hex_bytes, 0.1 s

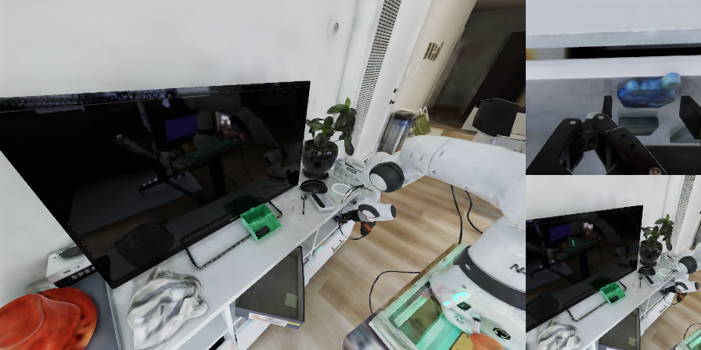R 528 877 857, -43 72 55, -79 -1 -61, 66. Camera 684, 1 54 84, 100 -2 0

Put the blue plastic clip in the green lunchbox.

8017FC7FF8047FF806B73
